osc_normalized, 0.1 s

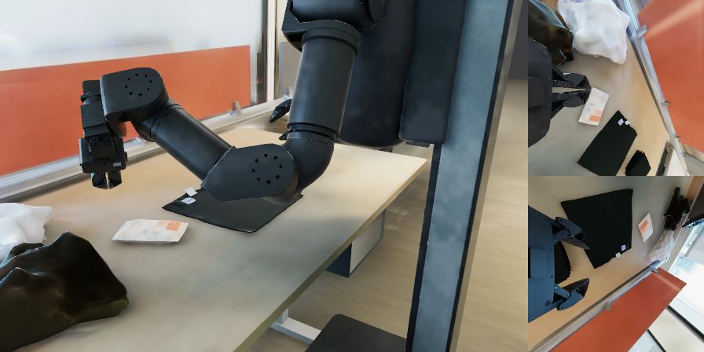R 390 -214 191, 69 43 -58, 73 -44 53, 72. L 458 373 183, 55 -42 -72, -61 -79 -1, 0. Camera -327 952 544, 51 -79 -35, -84 -55 0

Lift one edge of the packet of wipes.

[0.006, 0.035, -0.012, -0.022, -0.010, 0.028, -0.57, 0.013, -0.011, -0.012, 0.000, 0.012, -0.010, 1.00]
